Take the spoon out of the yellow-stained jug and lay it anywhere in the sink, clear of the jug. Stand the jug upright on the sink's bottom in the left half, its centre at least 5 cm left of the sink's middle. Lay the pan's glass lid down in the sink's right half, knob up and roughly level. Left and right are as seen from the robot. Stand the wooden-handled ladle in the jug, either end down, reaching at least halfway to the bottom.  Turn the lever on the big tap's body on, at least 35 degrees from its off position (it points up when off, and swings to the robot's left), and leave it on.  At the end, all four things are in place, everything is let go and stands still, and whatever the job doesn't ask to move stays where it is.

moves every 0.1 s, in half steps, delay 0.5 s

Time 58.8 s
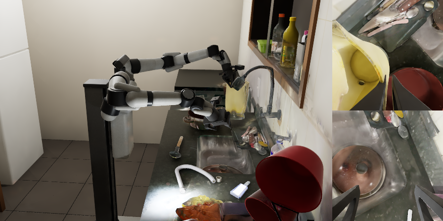C520 R567650599555574539581464454070e451603572 L597635717525591467426496433007e501601736

L506474497504502496493
L504476500504502496493
L506474499503502494493
L506474499503500494493e494482476
L504474502504500496493e493480472
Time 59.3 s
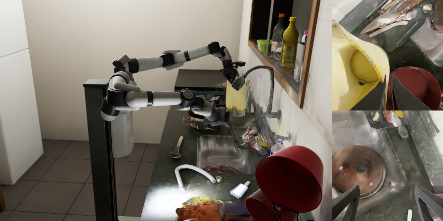C520 R567650599555574539581464454070e451603572 L598630717525591467426496433007e501597730

L504478498504500496493
L503484494503502494493
L504488498504502496493
L504486502504500496493
L505486508506500495493
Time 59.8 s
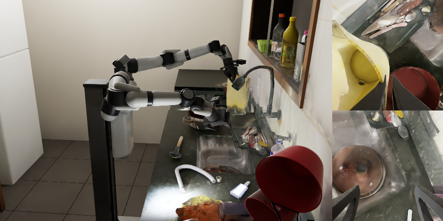C520 R567650599555574539581464454070e451603572 L599627718525591467426496433007e501595727

L502490502
L502494500
hold
hold
hold
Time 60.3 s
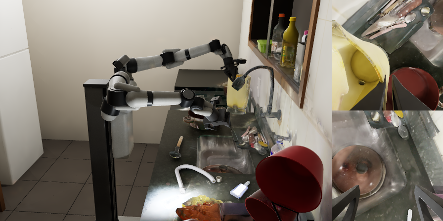C520 R567650599555574539581464454070e451603572 L599626716525591467426497433007e501594725

hold
hold
hold
hold
hold
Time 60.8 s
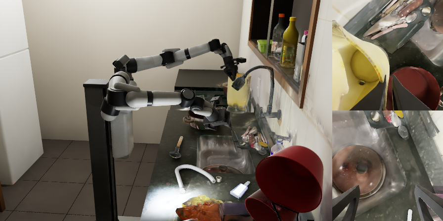C520 R567650599555574539581464454070e451603572 L599625717526591468425498434007e500593725

L480488482
L462474461
L455460450498502498493
L472466474
L470476481
L461480473502498500493
L454472456500504500493
L469476471
L470482475500504500493e478480500
L461490471502506502493e476480502
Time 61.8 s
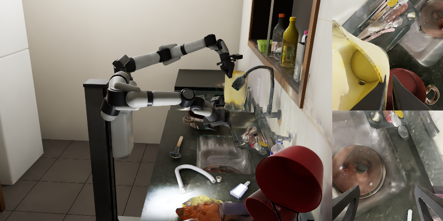C520 R567650599555574539581464454070e451603572 L591618707526591467423499436007e496589729

L463486467500508500493
L462488461500516498493
L461502463500522500493
L461518463500532500493
L463526465500538500493
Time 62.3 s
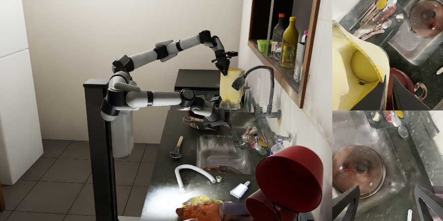C520 R567650599555574539581464454070e451603572 L582613698524591467420499440007e491585731

L465534469500538502493
L467538473500538504493
L463538467498538504493
L461536465498540504493
L463536465500540504493
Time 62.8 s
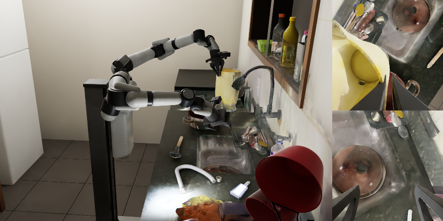C520 R567650599555574539581464454070e451603572 L572611686517591463409500459007e487584735

L463536469500538504493e501510508
L463536467500540504493
L463532465498540504493
L463530463498540502493
L463534463498540504493
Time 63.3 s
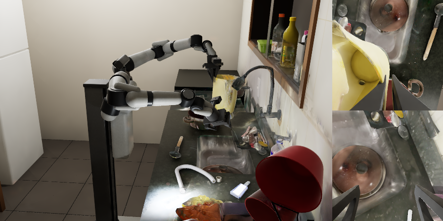C520 R567650599555574539581464454070e451603572 L563618677504592460400501494007e487586740

L467546471500534504493
L474558476500528502493
L482576484498518502493
L493584493498508502493
L498580500e507522509
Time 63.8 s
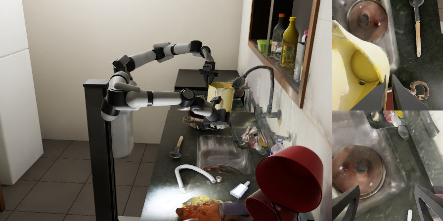C520 R567650599555574539581464454070e451603572 L554625668489592462404501530007e488589741

L499576506
L500574504
L498578502
L498558504
L501558506
